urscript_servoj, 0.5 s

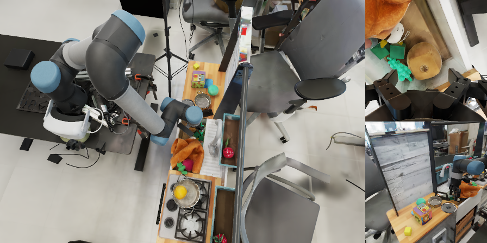R joints -191 -37 102 -152 -78 105, 612 66 113, -2 21 -98, -89 44 12, 83. Camera 638 -343 1190, -7 36 -93, 98 20 0
servoj([-3.3391, -0.6405, 1.7834, -2.6493, -1.3660, 1.8363])
rq_move(5)

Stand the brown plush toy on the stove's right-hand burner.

servoj([-3.3349, -0.5528, 1.7603, -2.7125, -1.3630, 1.8381])
